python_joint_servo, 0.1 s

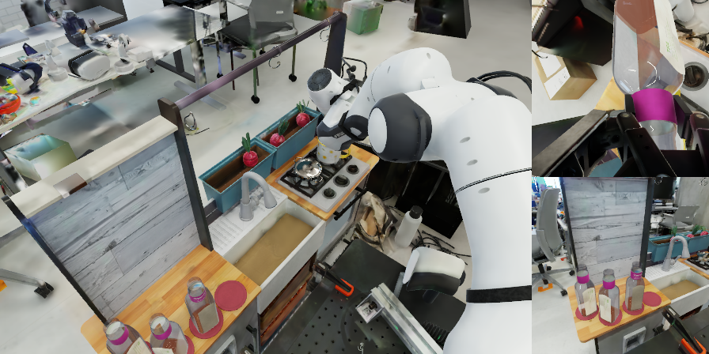R joints -39 63 -2 -67 -51 144 -31, 587 -594 196, -2 -61 -79, -50 69 -52, 39. Camera 153 295 919, 48 -52 -71, -74 -68 0
arm.servo_j([-0.682, 1.104, -0.035, -1.168, -0.882, 2.517, -0.536])
arm.gripper.move(0.039)

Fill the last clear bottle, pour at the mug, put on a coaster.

arm.servo_j([-0.579, 1.247, -0.192, -1.002, -1.034, 2.568, -0.375])
arm.gripper.move(0.000)
